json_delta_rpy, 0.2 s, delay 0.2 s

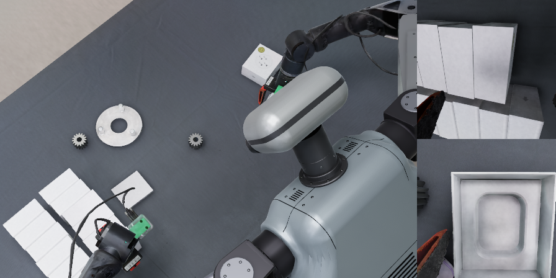R 334 -239 45, -11 32 -94, 94 33 0, 91. L 286 367 147, 25 1 -97, -97 -5 -25, 91. Camera -81 399 1390, 32 -28 -90, -66 -75 0

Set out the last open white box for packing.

{"right": {"position": {"x": 0.0, "y": 0.0, "z": -2.2}}}
